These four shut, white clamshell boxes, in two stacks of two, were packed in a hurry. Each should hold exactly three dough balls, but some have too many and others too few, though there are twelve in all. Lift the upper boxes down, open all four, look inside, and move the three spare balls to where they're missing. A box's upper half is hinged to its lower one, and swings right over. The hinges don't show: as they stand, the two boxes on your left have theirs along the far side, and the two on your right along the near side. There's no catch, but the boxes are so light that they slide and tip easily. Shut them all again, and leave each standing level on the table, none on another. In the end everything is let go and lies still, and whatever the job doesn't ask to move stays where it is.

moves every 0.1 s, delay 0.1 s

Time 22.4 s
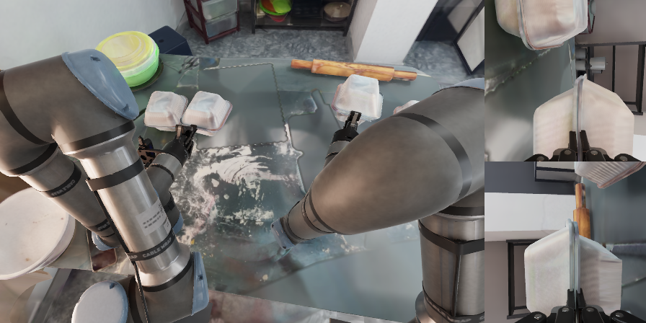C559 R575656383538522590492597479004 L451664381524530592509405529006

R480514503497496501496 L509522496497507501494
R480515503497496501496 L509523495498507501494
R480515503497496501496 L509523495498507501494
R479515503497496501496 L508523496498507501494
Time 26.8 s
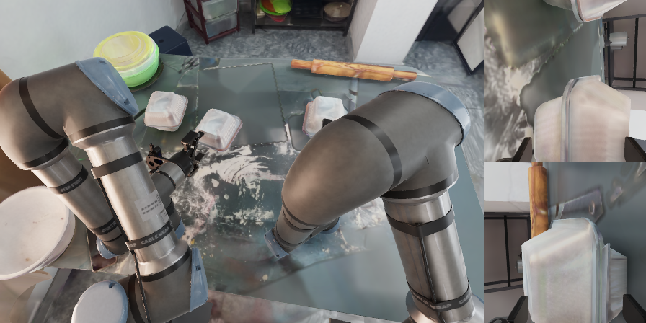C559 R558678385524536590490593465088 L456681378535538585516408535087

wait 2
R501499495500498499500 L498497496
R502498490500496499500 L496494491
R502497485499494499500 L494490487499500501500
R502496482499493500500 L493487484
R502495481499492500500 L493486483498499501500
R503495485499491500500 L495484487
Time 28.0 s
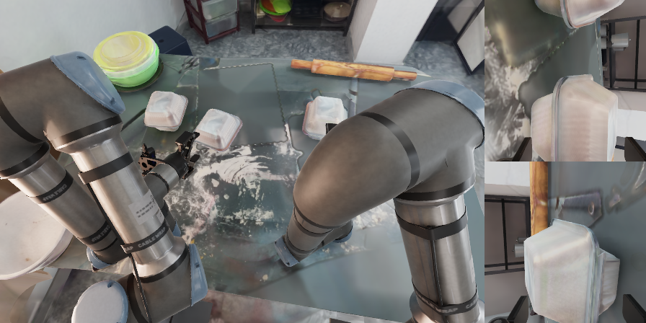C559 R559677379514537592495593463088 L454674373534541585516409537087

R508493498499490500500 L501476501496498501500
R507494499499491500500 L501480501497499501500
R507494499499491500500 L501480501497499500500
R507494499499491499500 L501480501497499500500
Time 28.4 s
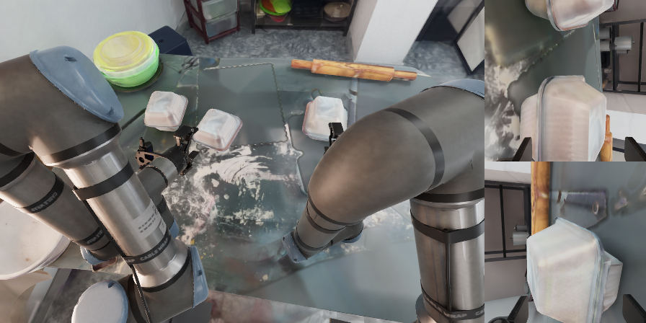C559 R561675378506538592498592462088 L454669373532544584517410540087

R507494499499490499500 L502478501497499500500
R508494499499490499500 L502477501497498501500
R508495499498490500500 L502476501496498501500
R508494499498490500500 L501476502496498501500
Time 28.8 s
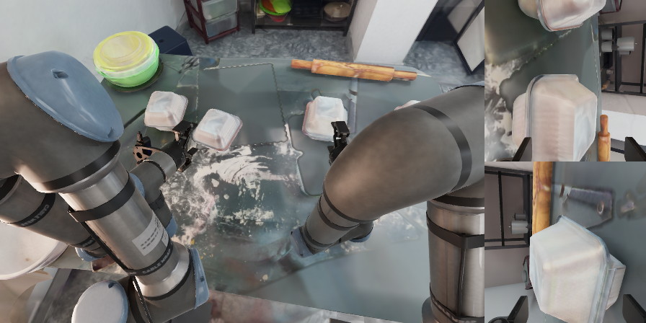C559 R563674378499539592502592461088 L454664373531546583516411543087

R507495500499491500500 L501480501497499501500
R509493500498488500500 L500485501
R512491500498484500500 L500491501
R513490500498482499500 L500495501
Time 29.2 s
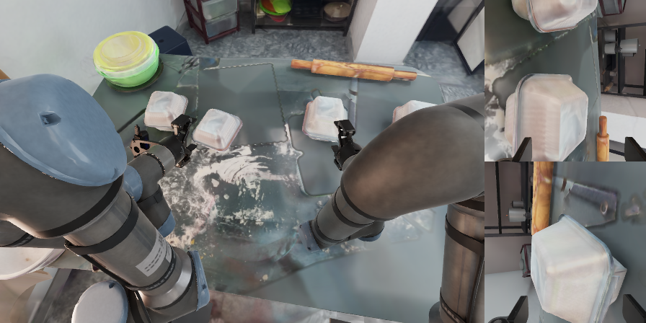C559 R565672378491540591505592460088 L454659373530548582516412545087

R515489501498479499500 L500497501
R516488502498477499500
R514489502498479499500
R515488504498477500500
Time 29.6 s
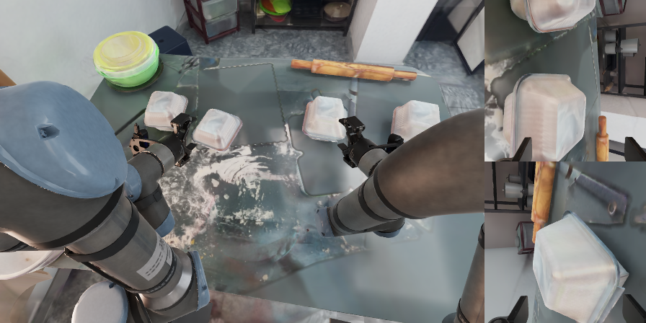C559 R568670378476542587512591459088 L454658374530548582516413546087

R515488505498475500500
R513490505498479500500
R513490507498477500500
R513490509498476499500
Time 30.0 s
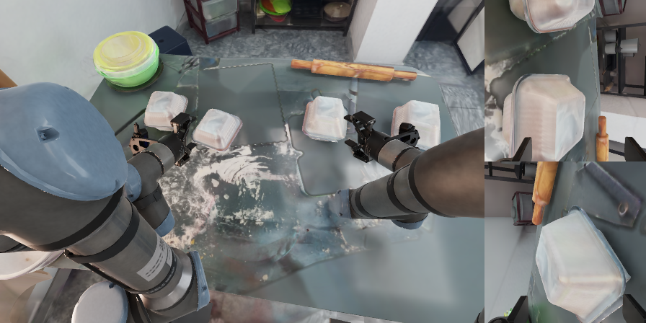C559 R571668379460544580520590461088 L454658374530549582517413546087

R511491508499480499500
R511491510499478499500
R511491512499477500500
R509493511499480500500
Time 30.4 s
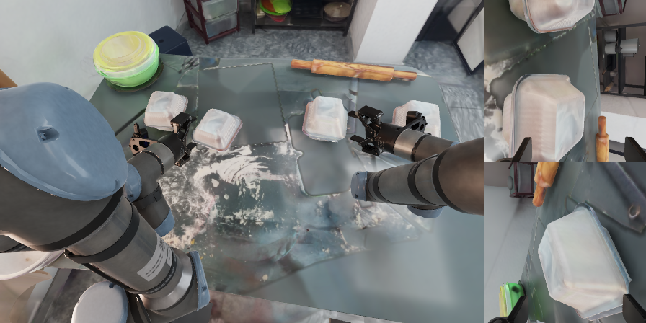C559 R574666381447546571528589464088 L454658374530549582517413546087

R509493513499479500500
R509495515499477500500
R508496514499480500500
R507496516500478500500
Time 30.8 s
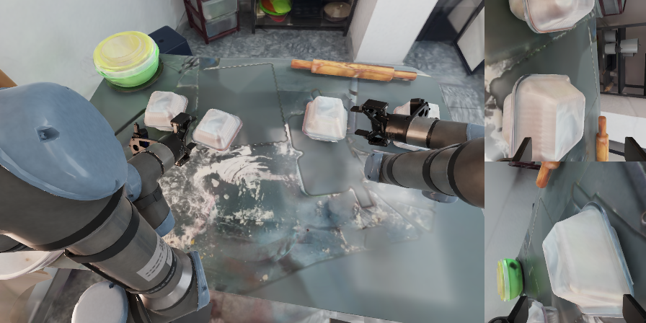C559 R576664384435547560535588469088 L454658374530548582517413545087

R507497517500478500500
R506497517500479500500
R506498517500480500500
R506498516499481500500
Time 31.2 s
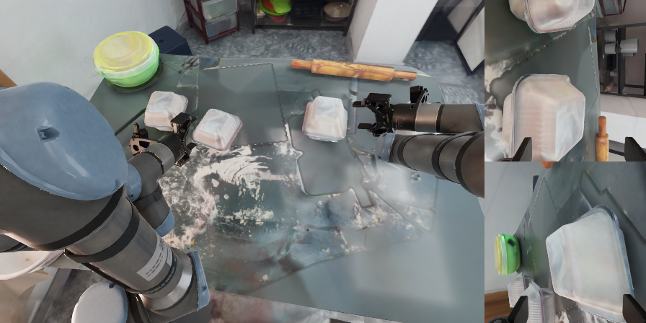C559 R578663388425547547540588476088 L454658374530548582517413545087

R505498515499482500500
R505498514499483500500
R504499512500485500500
R504499511500486500500
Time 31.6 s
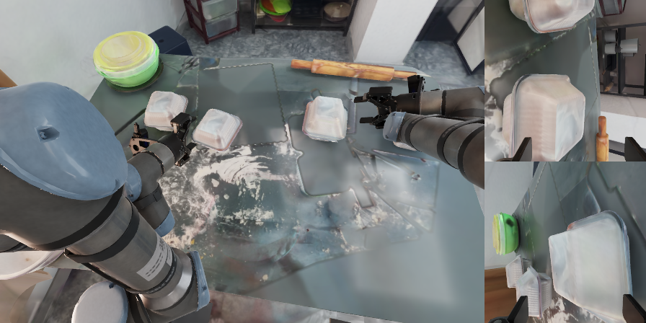C559 R579663392419548535544588481088 L454658374530548582517413545087

R503499510500487500500
R503500510500488500500
R503500509499489500500
R503500508499490500500
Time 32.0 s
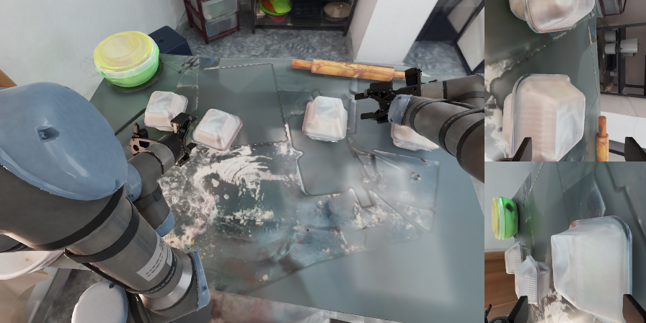C559 R580662394416548525546588487088 L454658374530548582517413546087

R502500507499492500500
R502501506500493500500
R502501505500494500500
R502501505500494500500
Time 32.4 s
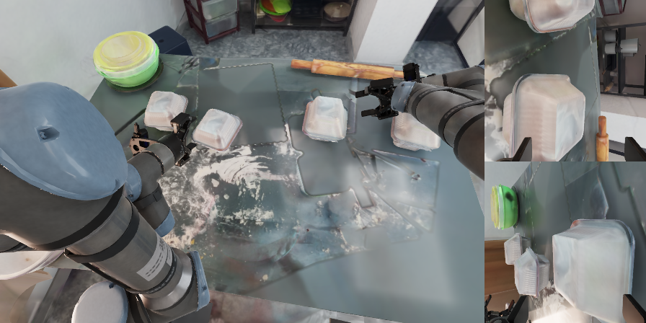C559 R581662396414548519547588490088 L454658374530548582517413546087

R502501505500494500500
R502501505500495500500
R501502504499495500500
R501502504499495500500
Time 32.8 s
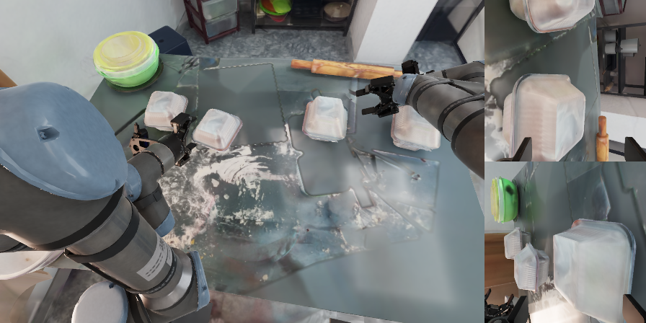C559 R581662397414548515547588492088 L454658374530549582517413546087

R501502504499495500500
R501502504500495500500
R500501504500496500500
R500501504500496499500
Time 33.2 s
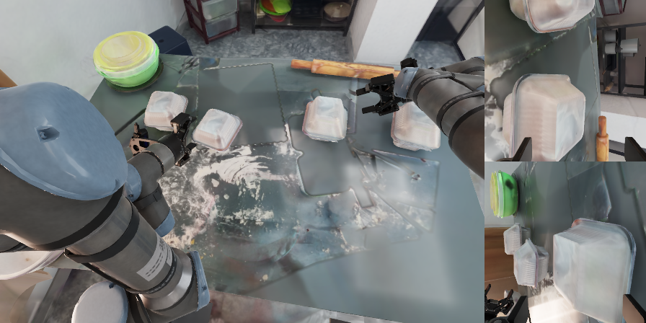C559 R582661398413548512548588494088 L454658374530549582517413546087

R500501504500496499500
R501502504500496499500
R501502504499495500500
R501502503499496500500
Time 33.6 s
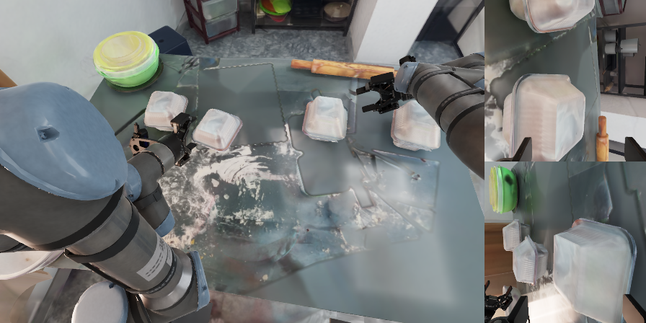C559 R582661399413549509548587495088 L454658374530549582517413546087

R500502502
R500502501
R499502501
R499502500
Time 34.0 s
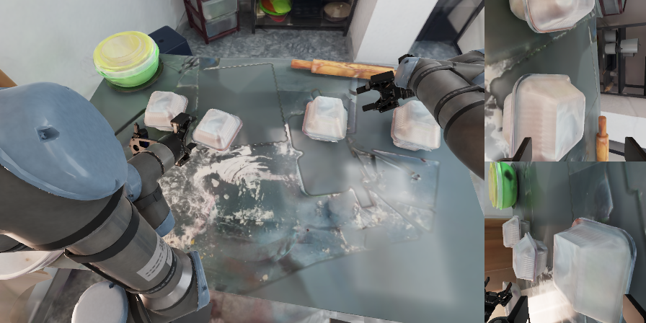C559 R582661399413549506548587496088 L454658374530549582517413546087

R499502500
hold
hold
hold
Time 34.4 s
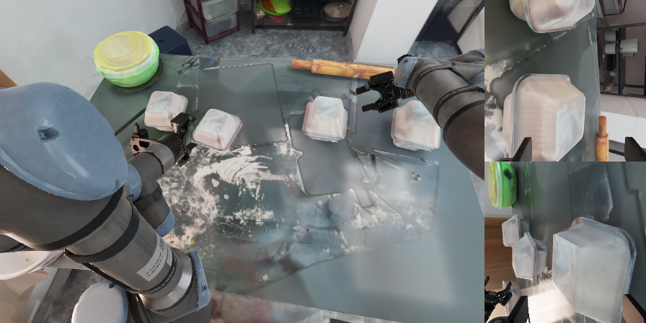C559 R582662399413549506548587496088 L454658374530549582517413546087

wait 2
R500504504 L498505502
R499509507 L496511504
R498513511500501500500 L494515507
R498515514 L492518508
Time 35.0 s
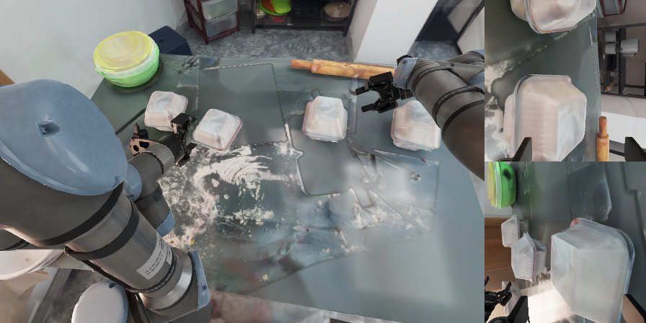C559 R582663400413549506548587496088 L454659374530549582517413546087

R497516515 L492520509
R497516516 L491521510
R497517516501501500500 L491521510
R497516516 L492521510
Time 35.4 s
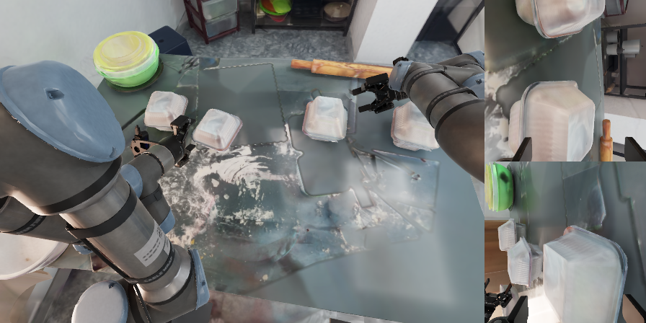C559 R581667403413549506548587496088 L452664376530549582517413546087

R497516515 L492520510500501500500
R496516515500502500500 L492520510
R496516515 L492521510
R495516516 L492521510
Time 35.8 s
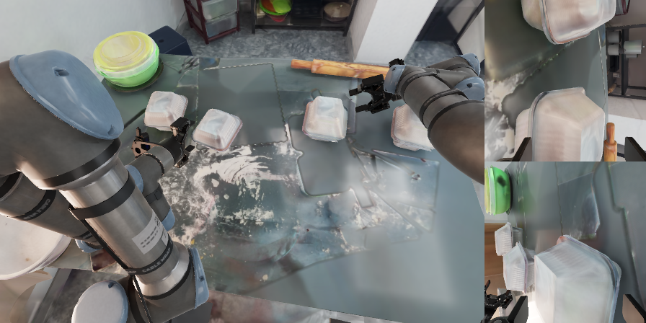C559 R581671407413549507549587496088 L450668378530549582517413546087

R495516516 L492521511
R495516516 L492521511
R495516516 L492521511500501500500
R496513513 L493518509
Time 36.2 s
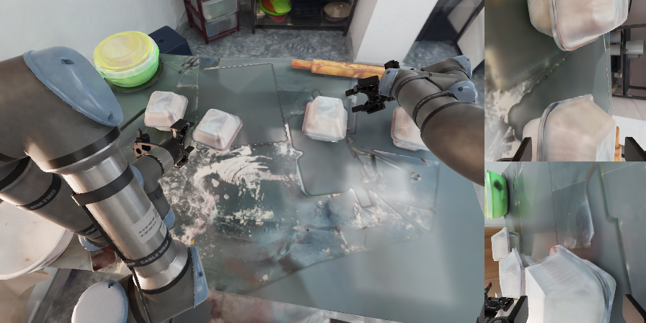C559 R580675411413549508549587495088 L448673381530549582517413546087

R492510511 L496515512
R488508509500501500500 L499512515
R486505507 L501509517
R482503505 L504506519
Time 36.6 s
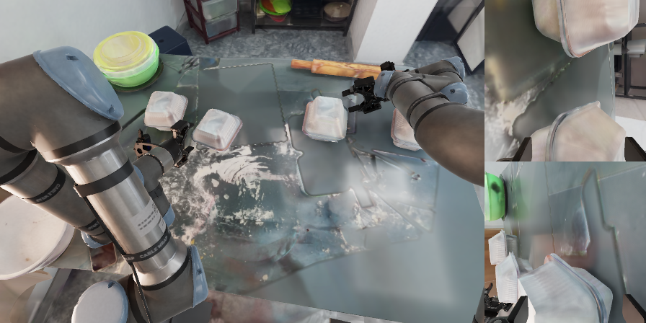C559 R578678413413549508549587495088 L447677384531549582517413546087

R480502503 L506504521
R484501502 L505503516
R489500502 L504502512
R494498501 L503501507
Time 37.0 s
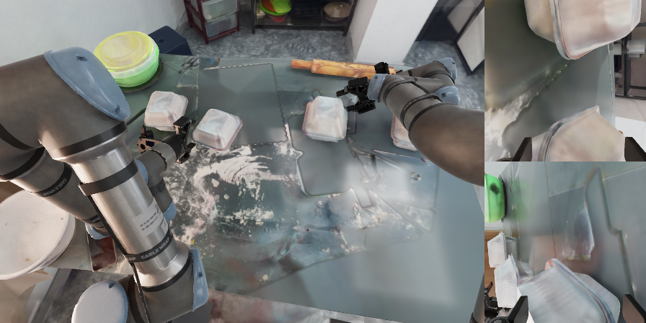C559 R574679414413549509549587494088 L448678388531549582517413545087

R497493501 L502497503
R499489501 L501493502
R499485500 L501489501
R500483500 L500486501
